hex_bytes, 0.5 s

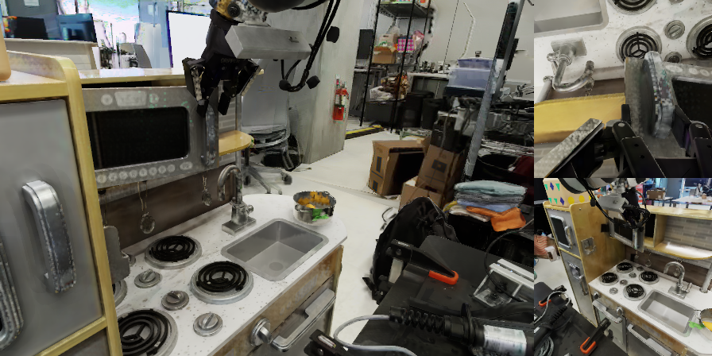R -93 107 607, -27 91 32, -74 1 -67, 41. Camera 476, 2 36 93, 100 -4 0

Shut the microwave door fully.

6407D59347597B66D687B
